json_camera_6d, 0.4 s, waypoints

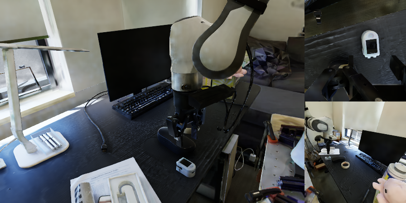R 109 119 600, 8 94 34, -80 26 -53, 60. Camera 483, -5 -90 -43
{"arm": {"position": [0.109, 0.119, 0.600], "rotation": [0.589, 0.231, -0.775, -0.804, 0.261, -0.534], "gripper": 0.060}}

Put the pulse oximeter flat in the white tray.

{"arm": {"position": [0.101, 0.147, 0.597], "rotation": [0.698, 0.276, -0.661, -0.714, 0.334, -0.615], "gripper": 0.062}}
